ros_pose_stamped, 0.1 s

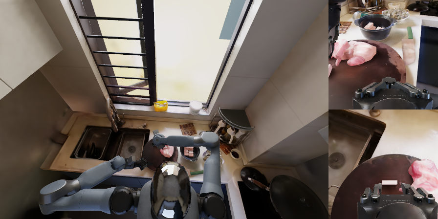R 471 118 296, 31 13 -94, 40 -92 0, 44. L 286 130 311, 24 -75 -61, -95 -31 0, 0. Camera -56 25 1433, 64 4 -76, 8 -100 2
right_pose: {position: {x: 0.4707, y: 0.1183, z: 0.2959}, orientation: {x: -0.964, y: -0.201, z: -0.169, w: 0.034}}
right_gripper: {position: 0.0437}
left_pose: {position: {x: 0.2862, y: 0.1297, z: 0.3105}, orientation: {x: 0.726, y: -0.528, z: 0.356, w: 0.258}}
left_gripper: {position: 0.0000}

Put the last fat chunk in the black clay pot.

right_pose: {position: {x: 0.4706, y: 0.1215, z: 0.2901}, orientation: {x: -0.964, y: -0.199, z: -0.170, w: 0.035}}
right_gripper: {position: 0.0441}
left_pose: {position: {x: 0.2864, y: 0.1298, z: 0.3105}, orientation: {x: 0.726, y: -0.529, z: 0.356, w: 0.258}}
